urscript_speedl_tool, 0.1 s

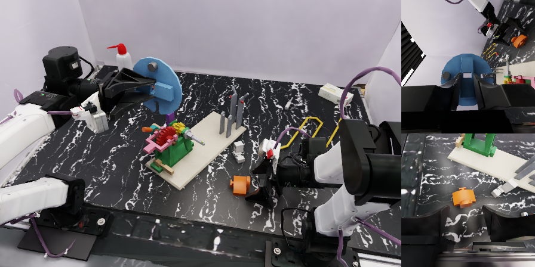R 146 688 520, -88 36 32, 31 -9 95, 88. L -118 404 568, 99 2 -15, -4 99 -14, 32. Camera 716, 0 69 72, 100 0 0

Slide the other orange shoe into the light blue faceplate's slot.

speedl(in_tool([0.000, -0.002, 0.006, 0.05, 0.01, -0.01]), a=5) # right
rq_move(1) # right
speedl(in_tool([0.000, 0.000, 0.000, 0.00, 0.00, 0.00]), a=5) # left
rq_move(255) # left
